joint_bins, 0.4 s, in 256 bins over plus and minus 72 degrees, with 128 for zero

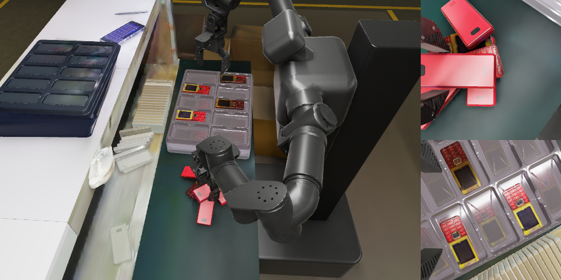R joints 36 -102 -57 -137 -96 87 15, 301 -297 202, 5 8 -100, 87 -50 0, 108. L joints 53 106 31 -142 -13 14 -61, 288 228 58, 12 -8 -99, -59 80 -14, 61. Camera 237 817 1032, 4 -65 -76, -100 -6 0

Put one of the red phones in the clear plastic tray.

128 128 128 128 128 128 128 255 125 126 129 127 130 127 125 89
